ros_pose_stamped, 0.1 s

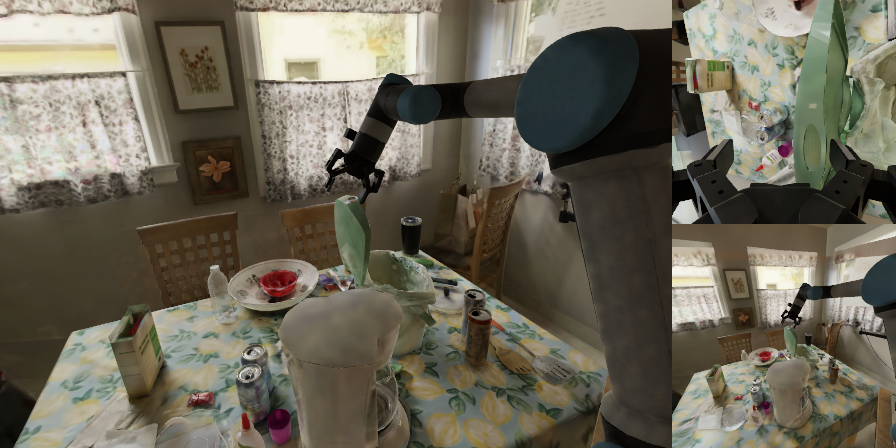R 711 -95 451, 27 43 -86, -47 -72 -51, 85. Camera 156 522 693, 64 -68 -36, -74 -67 -6
pose: {position: {x: 0.7112, y: -0.0949, z: 0.4513}, orientation: {x: -0.925, y: 0.273, z: -0.073, w: 0.253}}
gripper: {position: 0.0850}

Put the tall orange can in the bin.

pose: {position: {x: 0.6551, y: -0.1427, z: 0.4534}, orientation: {x: -0.925, y: 0.273, z: -0.074, w: 0.254}}
gripper: {position: 0.0740}
